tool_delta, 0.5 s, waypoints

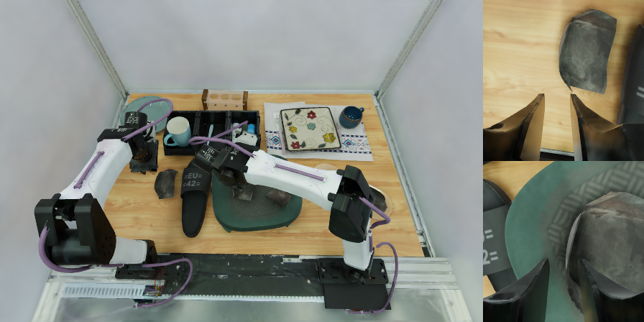R -38 709 362, 4 81 59, 95 16 -28, 26. L -313 734 400, -13 93 34, 99 11 7, 26. Camera 856, -1 86 51, 100 1 0

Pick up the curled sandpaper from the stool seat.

R544537437524524477501 L512551439496501508501
